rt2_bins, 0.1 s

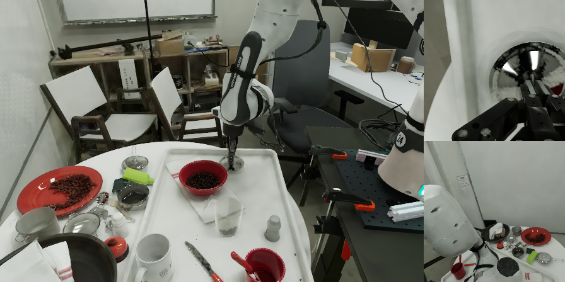R 449 -273 41, 2 2 -100, -5 100 2, 3. Camera 434 572 638, 9 -85 -52, -99 -10 0

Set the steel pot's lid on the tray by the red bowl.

0 128 128 128 127 128 128 255
